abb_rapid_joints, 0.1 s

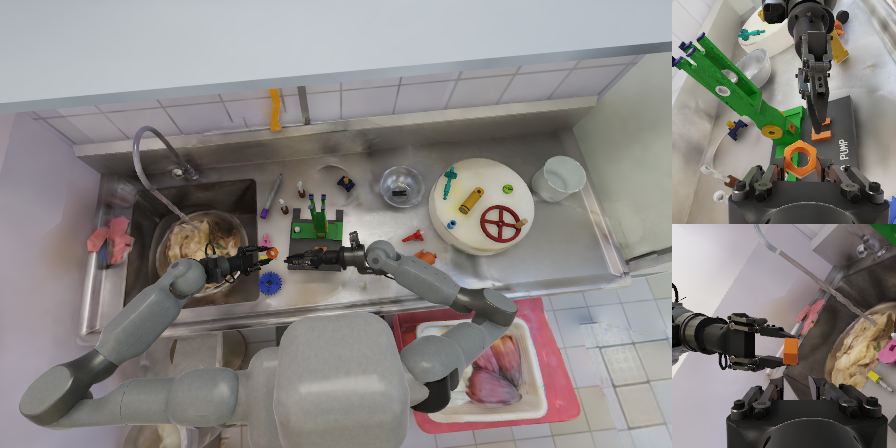R joints -35 40 -28 108 95 -27 -20, 363 102 180, 9 98 -17, 55 -19 -81, 31. L joints -12 -3 65 -121 -22 -4 30, 387 155 190, 33 -73 -60, -86 3 -51, 34. Camera 75 -44 1285, 34 -2 -94, -10 -100 -2
T_ROB_R: MoveAbsJ [-34.6,39.9,-27.6,108.0,94.8,-26.7,-19.5], vmax, fine, tool0;
T_ROB_R: g_MoveTo 30.7;
T_ROB_L: MoveAbsJ [-12.5,-3.1,64.7,-121.5,-22.2,-4.3,30.2], vmax, fine, tool0;
T_ROB_L: g_MoveTo 33.8;

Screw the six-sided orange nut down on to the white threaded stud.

T_ROB_R: MoveAbsJ [-29.9,43.1,-30.5,109.9,103.0,-25.5,-8.3], vmax, fine, tool0;
T_ROB_R: g_MoveTo 30.0;
T_ROB_L: g_MoveTo 0.0;
